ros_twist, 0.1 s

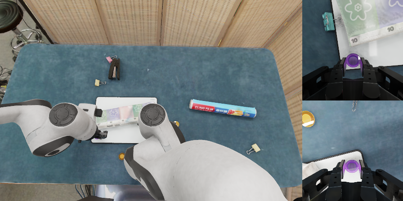R 388 4 35, -1 0 -100, -99 14 1, 27. L 358 245 37, 0 0 -100, 3 -100 0, 27. Camera 249 -9 839, 36 5 -93, 13 -99 0

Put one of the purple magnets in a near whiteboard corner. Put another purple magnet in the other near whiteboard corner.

right_twist: {linear: {x: -0.003, y: 0.004, z: -0.019}, angular: {x: 0.00, y: 0.00, z: 0.00}}
right_gripper: {position: 0.000}
left_twist: {linear: {x: -0.001, y: 0.005, z: -0.028}, angular: {x: 0.00, y: 0.00, z: 0.00}}
left_gripper: {position: 0.000}
